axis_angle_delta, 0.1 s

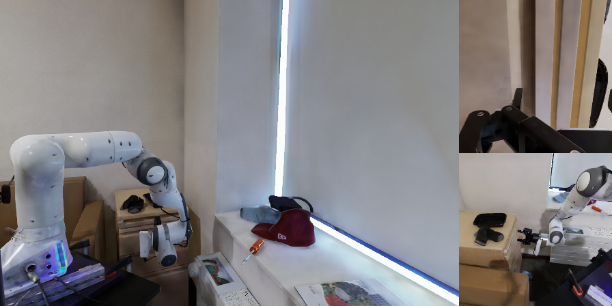R 641 178 -61, 59 80 9, -6 -7 100, 89. Camera -378 -812 530, 88 46 -13, 47 -88 3

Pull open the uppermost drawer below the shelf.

position: 0.0 0.1 0.1; rotation: -0.75 0.65 0.13 0.3; gripper: 8.9
